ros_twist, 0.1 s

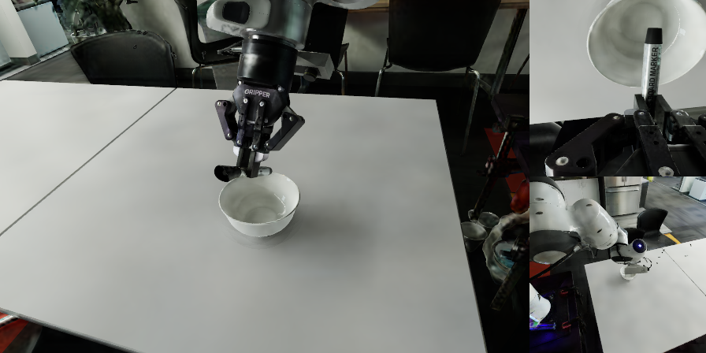R 610 137 130, 14 49 -86, -97 26 -1, 15. Camera 462 493 405, 26 -75 -61, -96 -27 -8

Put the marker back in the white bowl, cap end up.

twist: {linear: {x: 0.004, y: 0.009, z: -0.021}, angular: {x: 0.00, y: 0.00, z: 0.00}}
gripper: {position: 0.001}
